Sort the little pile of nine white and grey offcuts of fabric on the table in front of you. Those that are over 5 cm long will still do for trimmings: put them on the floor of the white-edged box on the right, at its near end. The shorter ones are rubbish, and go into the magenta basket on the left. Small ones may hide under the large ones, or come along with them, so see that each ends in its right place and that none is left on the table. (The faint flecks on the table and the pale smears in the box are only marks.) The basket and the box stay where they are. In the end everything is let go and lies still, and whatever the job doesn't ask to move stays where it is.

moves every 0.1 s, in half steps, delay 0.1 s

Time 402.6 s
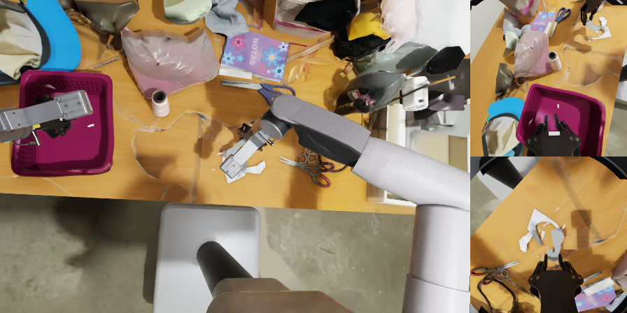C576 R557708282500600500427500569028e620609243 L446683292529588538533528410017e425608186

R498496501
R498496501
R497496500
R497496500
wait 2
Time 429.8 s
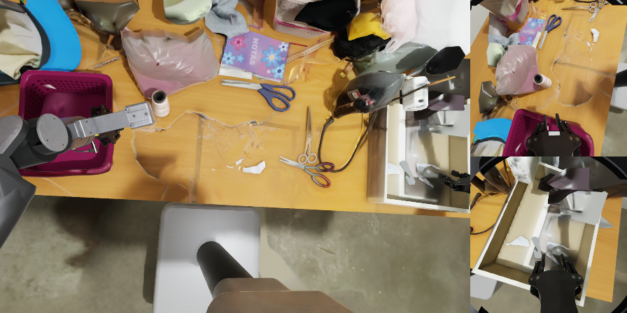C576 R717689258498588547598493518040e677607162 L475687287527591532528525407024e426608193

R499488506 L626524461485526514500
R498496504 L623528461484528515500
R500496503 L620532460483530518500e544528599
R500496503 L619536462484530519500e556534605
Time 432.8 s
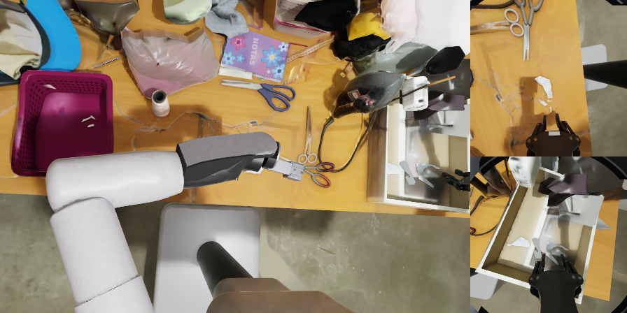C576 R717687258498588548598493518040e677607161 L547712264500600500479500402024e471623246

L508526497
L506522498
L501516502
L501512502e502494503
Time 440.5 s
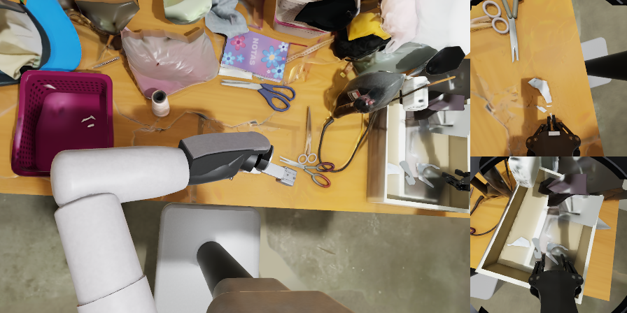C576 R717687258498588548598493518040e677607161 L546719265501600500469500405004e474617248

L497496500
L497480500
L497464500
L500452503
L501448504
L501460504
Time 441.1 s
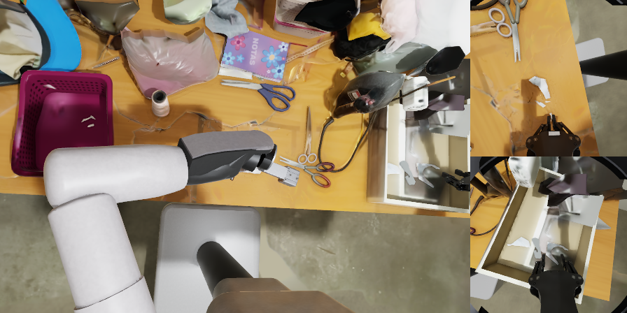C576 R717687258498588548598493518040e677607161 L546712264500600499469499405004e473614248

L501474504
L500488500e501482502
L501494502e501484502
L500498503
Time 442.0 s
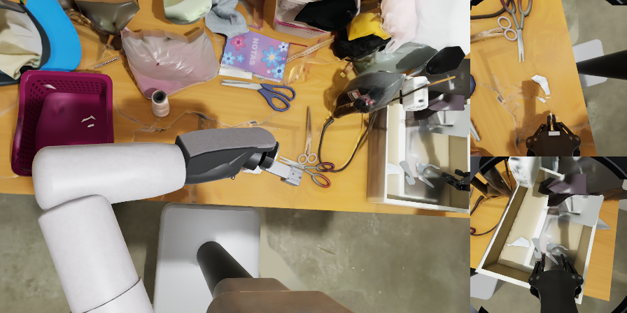C576 R717687258498588548598493518040e677607161 L544707265501600500469500405004e470608247

L423464517498488494497
L396454525498480491497
L383450527498478487497
L375448530498474484497
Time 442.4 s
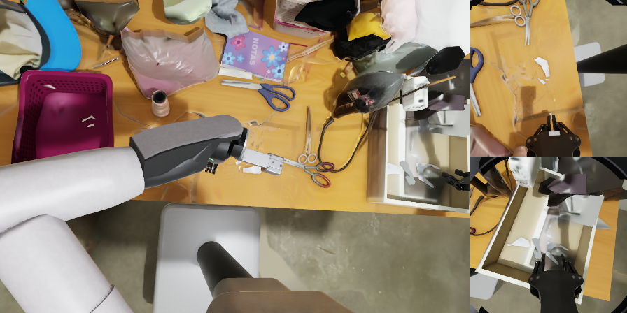C576 R717687258498588548598493518040e677607161 L528700268507600498478500403004e455604238

L375450530498472484497
L375452530500470483497
L377456532501468482497
L372464533502468483497
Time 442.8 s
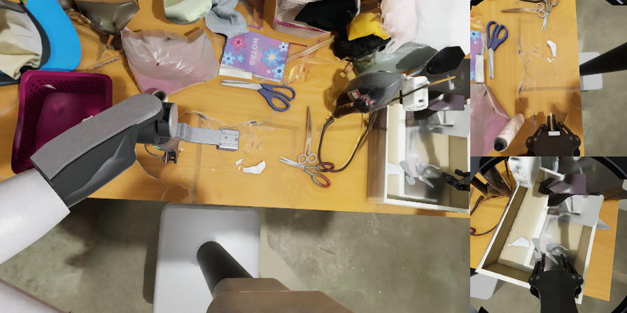C576 R717687258498588548598493518040e677607161 L504690274519598499496500400004e437601219

L371470531502470483497
L368480531502470483497e465526419
L365488533502470483497e475526434
L364500529502470483497
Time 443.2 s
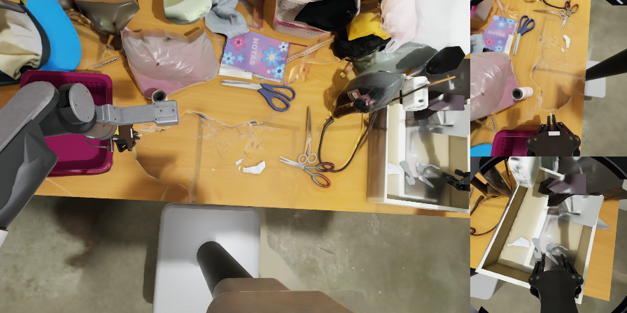C576 R717687258498588548598493518040e677607161 L480685280531595505515501401004e428604203

L361506528504472485497
L375538523502476489497
L388570521501480492497
L429598508499488496497
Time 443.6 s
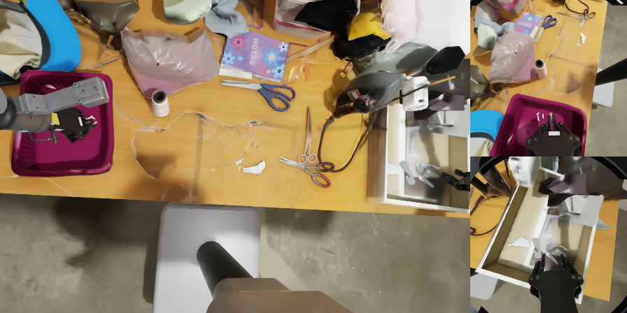C576 R717687258498588548598493518040e677607161 L455688286539591514531501405004e427607198

L463608500
L490598493
L496582491
L497558492
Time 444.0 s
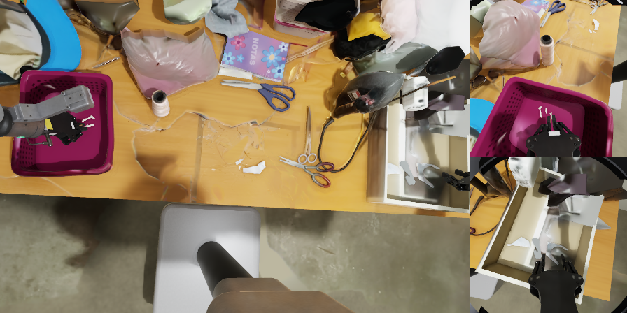C576 R717687258498588548598493518040e677607161 L448706288540590516535501406004e428610204

L498542494
L498522497498500501515
L499510496498500501515
L499504498500500500512
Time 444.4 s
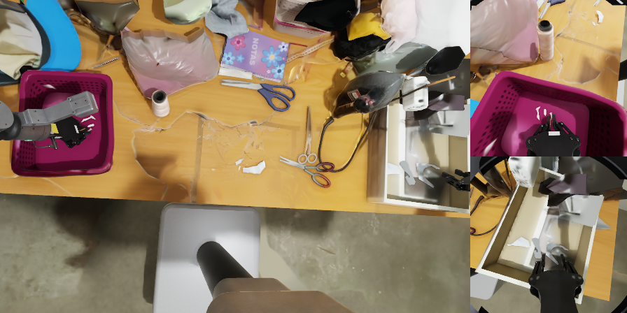C576 R717687258498588548598493518040e677607161 L448713287540591515535501406010e430612207

hold
hold
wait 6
R483502500 L500484500
R467502502 L500470500
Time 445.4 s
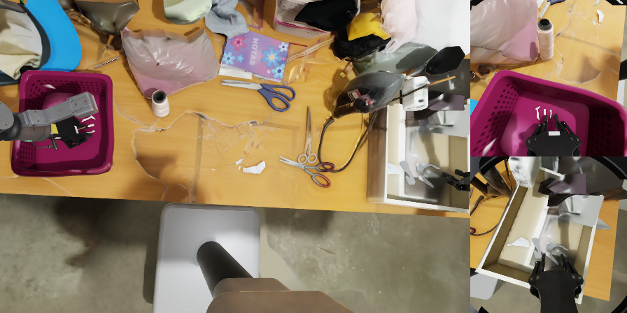C576 R717687258498588548598492518040e677607161 L448713287540591515535500406018e429611206

R438504501500496500500 L500438503506500501500
R420506500498492501500 L500416503511500504500
R396508500498482501505 L500402507524500509500
R382510503498474501505 L503400508534500512500
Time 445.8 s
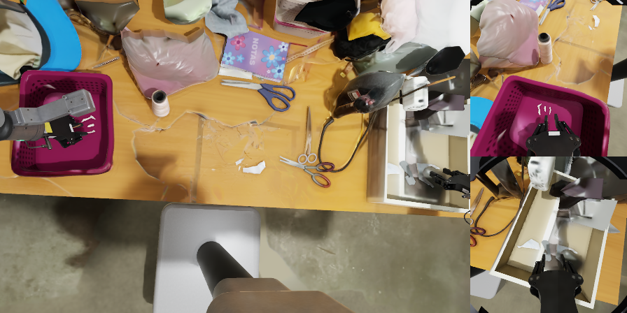C576 R704688259496588547597492522041e677606157 L447702286536591519535506406018e427609199

R376510500496466501500 L504412505530500510500
R377512499496464501500 L504426505523500508500
R381508501497462502500 L502446503515500504500
R380508502496458501500e504490519 L501460502510500503500
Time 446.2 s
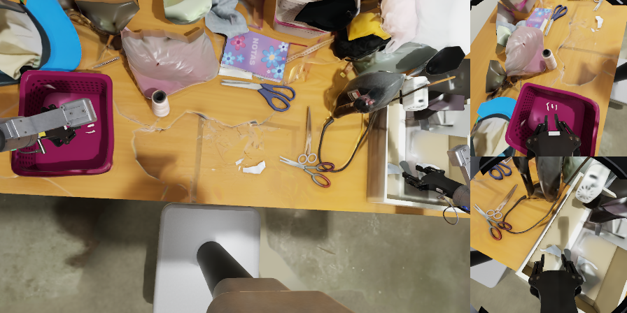C576 R680690260485589543589494544044e676606156 L448687287530589535533525409018e424609185

R384508504497456500500e506492528 L498480501
R382514498496456501500 L501490502
R386514498496456501500
R385512503497454500500
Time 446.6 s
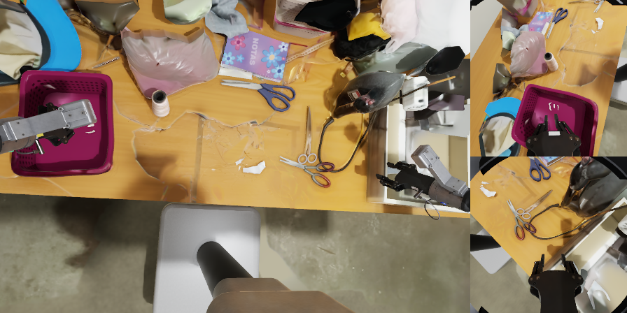C576 R657691260473590535572495569044e677606161 L448684287529588537533528410018e424609182

R388514504497454500500
R385514503496454501500
R387516502497454500500
R386516505497452500500
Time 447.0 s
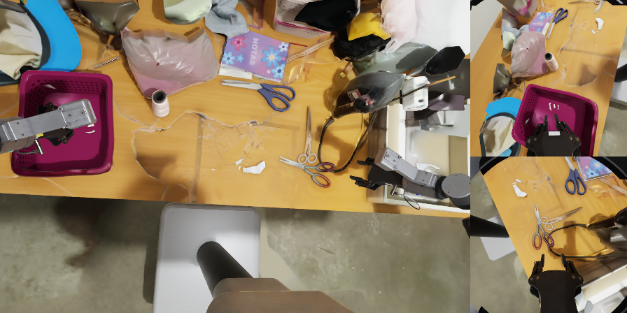C576 R635694261465591522546496588044e678610172 L448683287529588538533528410018e424609182

R385518503497454500500
R385518506497456500500
R385520503497456500500
R384522504499456498500e467556587
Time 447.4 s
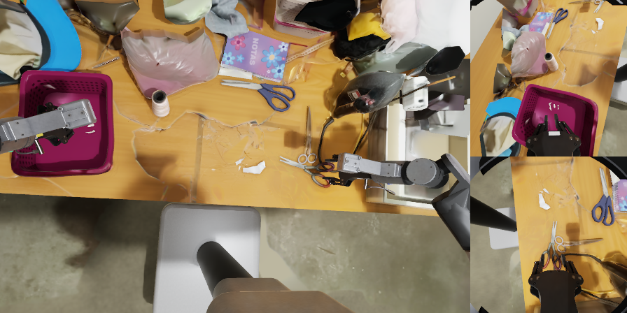C576 R613698261461592508516498599044e676616187 L448683287529588538533528410018e424609182

R384522504499460498500e460558587
R377524499496462501500
R387522499497468500500
R395520503499472498500
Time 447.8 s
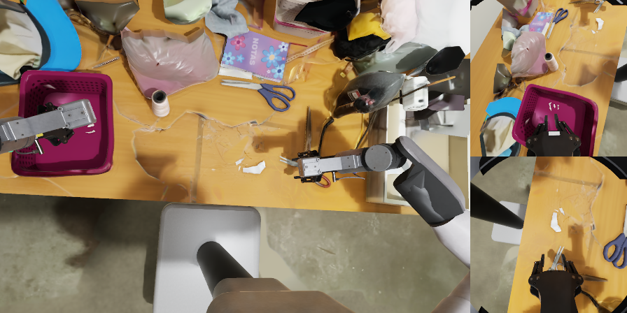C576 R590702262462592496488499599044e668625205 L448683287529588538533528410018e424609182

R414518502499478498500
R427514502499484498500
R450510503499490498500
R464508502500492500500
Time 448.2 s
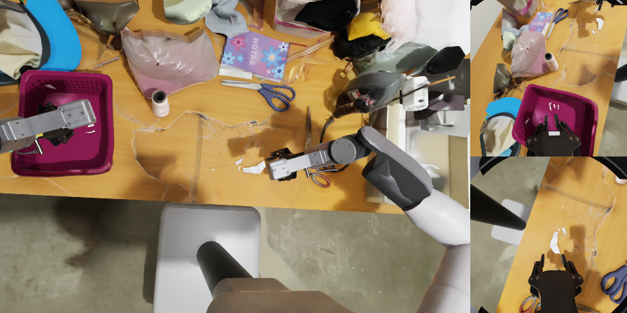C576 R574705262464593491474500597044e659630217 L448683287529588538533528410018e424609182

R484506502
R494502499e496492508
Re501490504
hold
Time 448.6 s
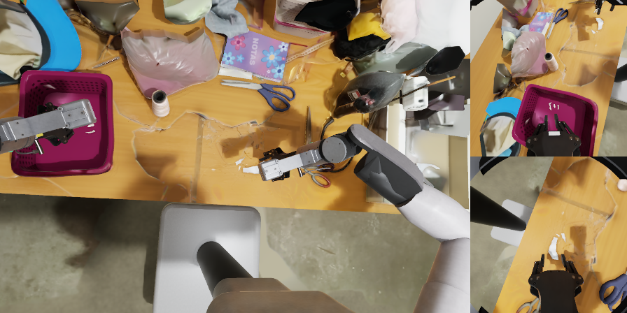C576 R570706262464593490472500596044e656630219 L448683287529588538533528410018e424609182

hold
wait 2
R500508500
R496516498
R493530498
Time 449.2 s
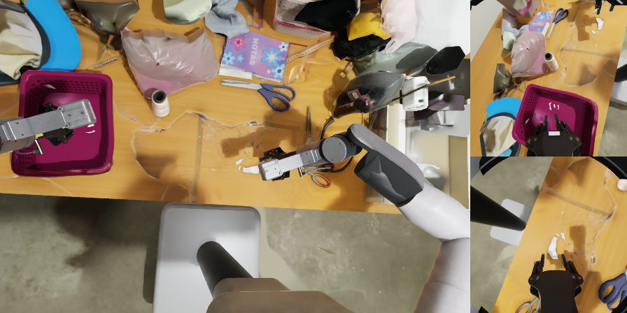C576 R570706262464593490472499596044e656630220 L448683287529588538533528410018e424609182

R490538497
R492538496
R494536495
R498530497e492502509
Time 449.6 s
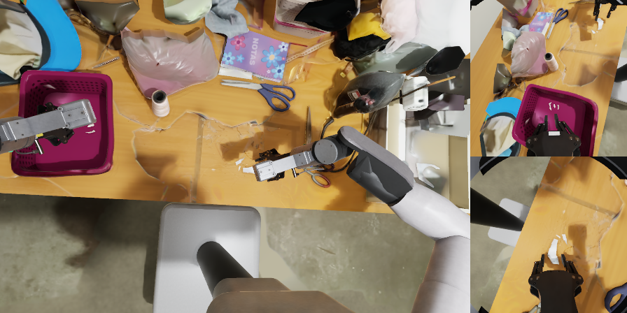C576 R569713262464593490472499596044e654632220 L448683287529588538533528410018e424609182

R499524498e493498508
R501514502
R498510501
R500508500499500498488
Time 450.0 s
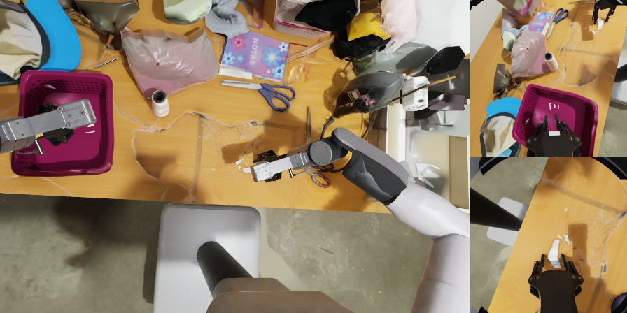C576 R569717262464593490472500596044e653632221 L448683287529588538533528410018e424609182

R499508498499500498488
R500506500500500500460
R501506502502502499466
R503504500499502498476
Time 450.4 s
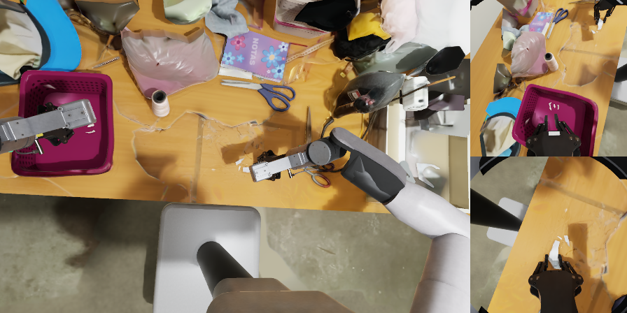C576 R568717262464593490472500596026e653633221 L448683287529588538533528410018e424609182

R502504499499500498476
R502504499499500498476
R503502500
R503498500
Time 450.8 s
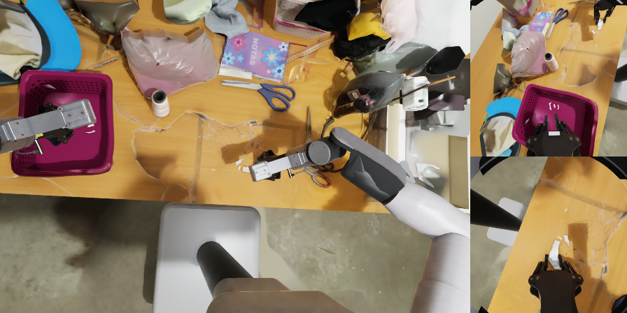C576 R568717262464593489472500596026e653633221 L448683287529588538533528410018e424609182

R502482499
R502464499
R498450501
R499446506
R498458504
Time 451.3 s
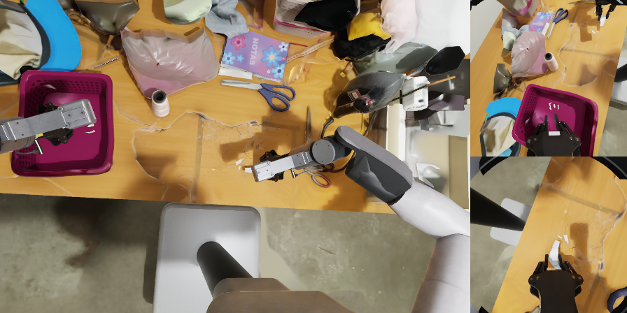C576 R569711261465593489472501596026e654630221 L448683287529588538533528410018e424609182

R498472504
R497486502
R497492502
R498494501
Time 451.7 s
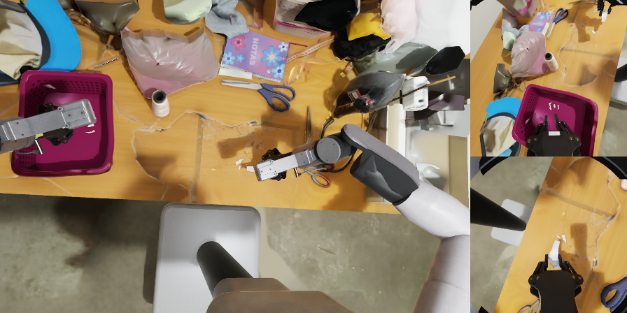C576 R569707262465593489472501596026e655629221 L448683287529588538533528410018e424609182

R498494501
R498494501
R498496501
hold
hold
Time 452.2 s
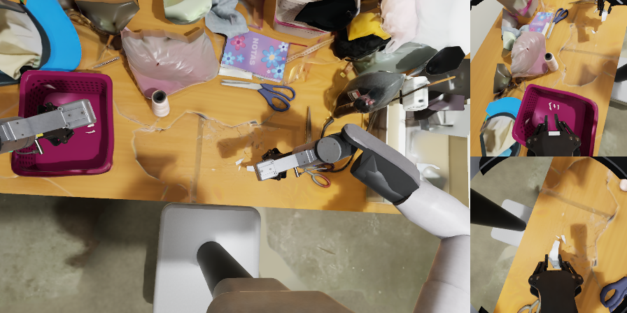C576 R569707262465593489472501596026e655628221 L448683287529588538533528410018e424609182

hold
R514492502503502500490
R530486503504504499490
R556476508513508498490
R574470512522512496490
R601462515523518498490
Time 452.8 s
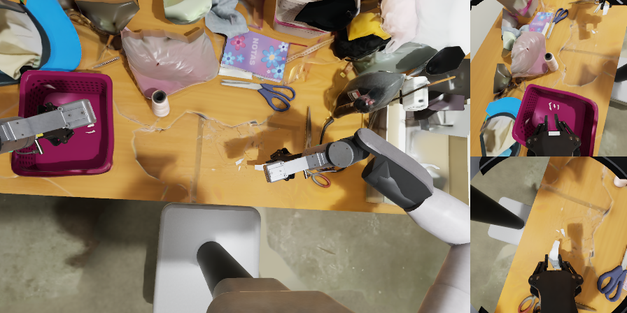C576 R576703263465594496476495597026e661626215 L448683287529588538533528410018e424609182

R618460514522522499490
R633460518517526500490
R635462514512528503490
R635464517509532506490
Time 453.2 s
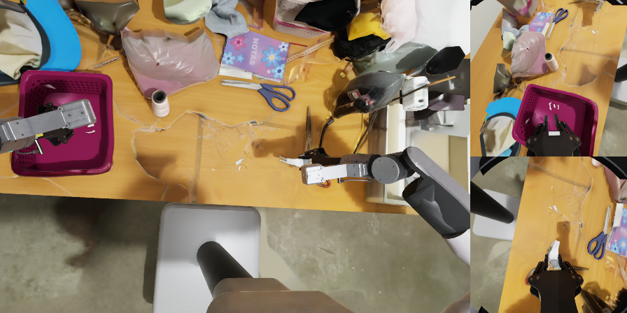C576 R599695266466593514491482598026e673619197 L448683287529588538533528410018e424609182

R636468516506534505490
R638470517504536505490
R639468516504536505490
R638470517505536506490
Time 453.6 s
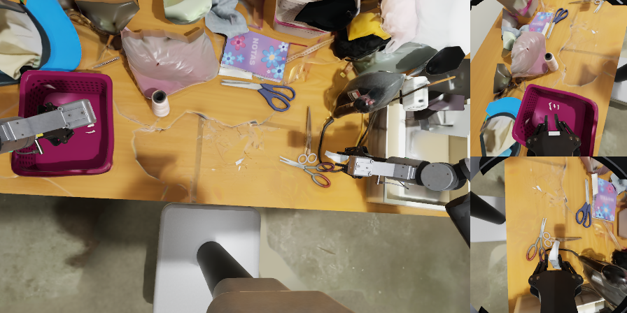C576 R624688269466591525514478597026e678612180 L448683287529588538533528410018e424609182

R639474516505536506490
R642482517502534506490
R642488517501534504490
R642496517498532504490
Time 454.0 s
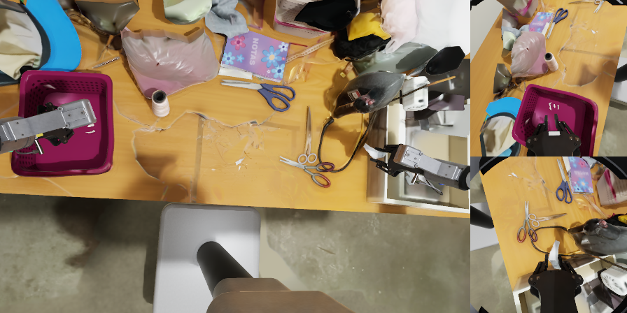C576 R651684272469588535537478590025e678609171 L448683287529588538533528410018e424609182

R641504515495530506490
R625538517490528507490
R608568514486526505490
R564594502478520507490
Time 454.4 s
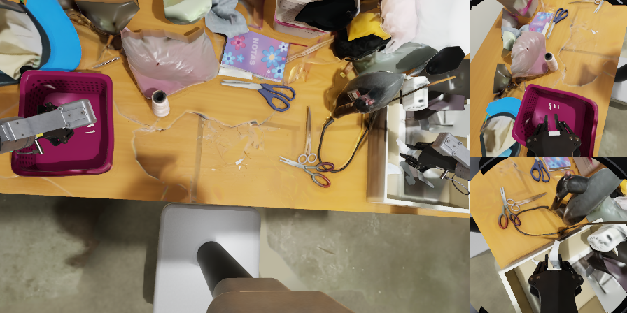C576 R677687275472589537556484581025e678611174 L448683287529588538533528410018e424609182

R532598499475516506490e488556564
R506590498482508503490e488554544
R498588494492506503490
R501568492
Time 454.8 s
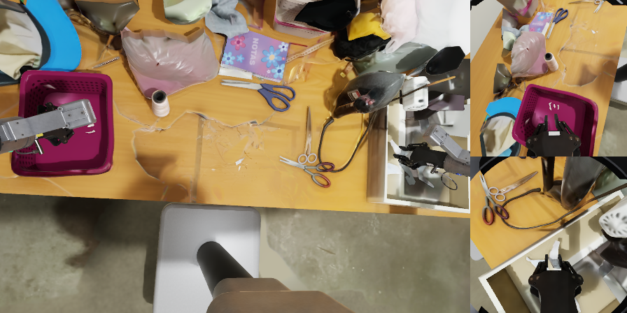C576 R683703276472592529564495577025e676618184 L448683287529588538533528410018e424609182

R501546494
R501526494497500500515
R501514494497500500515
R502506496500500500513
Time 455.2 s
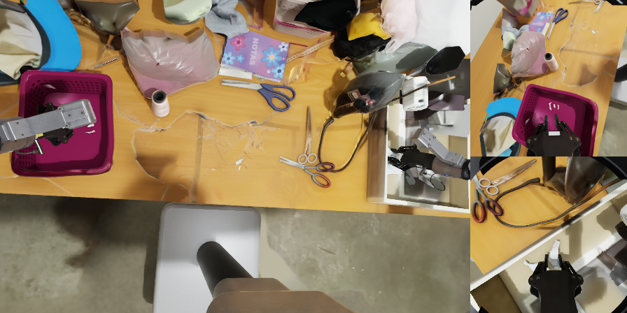C576 R683711276472592528564496577031e675622186 L448683287529588538533528410018e424609182

R503504498
R502504496
R502504499
hold
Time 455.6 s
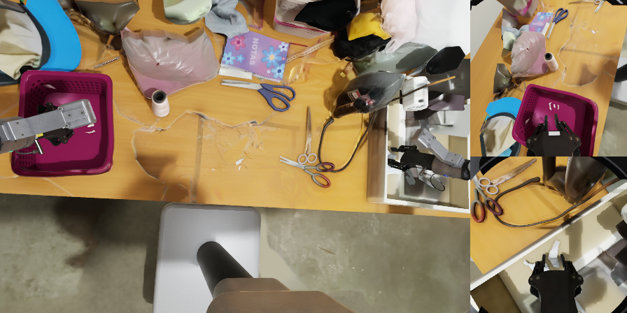C576 R683711275472592528564496577039e676621186 L448683287529588538533528410018e424609182

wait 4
R500486500 L516502498
R500472500 L531504495
R504440495500502500500 L559508489504500499500
R508416491500504500500 L580512483506498501500
R528406464501514502500 L606516476511496502508
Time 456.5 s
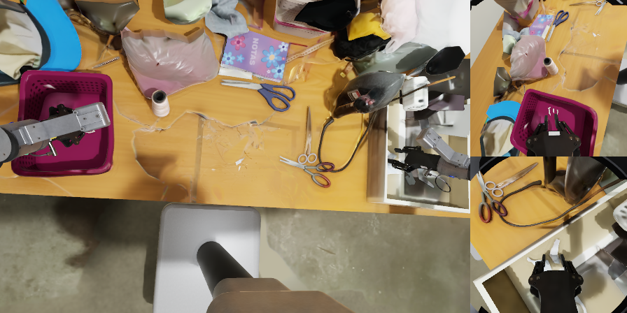C576 R684705274472592527565497576039e676618183 L455684287528587540534530411018e424609181

R543406441502522503500 L623516474518496504508
R562432412501528502500 L637522466508494507505
R565456399500530503500 L643526464496492505500
R564478395497526502500 L647528466488492507500
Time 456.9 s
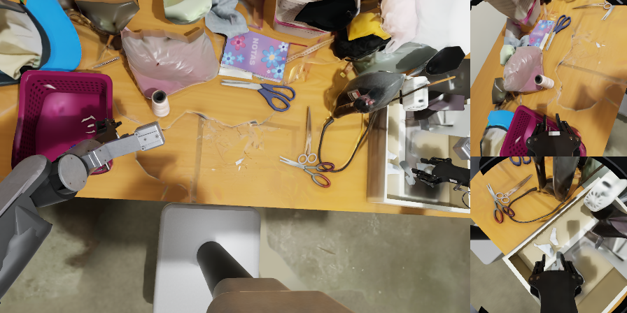C576 R692689262475591533576498565039e678608169 L478686283521584549540539417025e425609184

R560482406497524502500 L639532466483492508500
R547486423500518503500 L640534471482494509500
R539488436500512500500e487458470 L637536473480492510500e568546651
R527492453498508501500e492468483 L637538473479492508500e586568643
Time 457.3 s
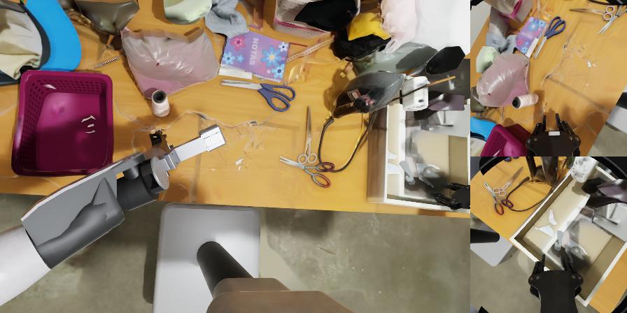C576 R703686245478591536585500553039e676599158 L504692278511591541547532417025e432609210

R519494466 L642542469478492504500
R509496486 L635540474476492505500
R504498495 L632536477474492505500
L615530484474494505500e626486588
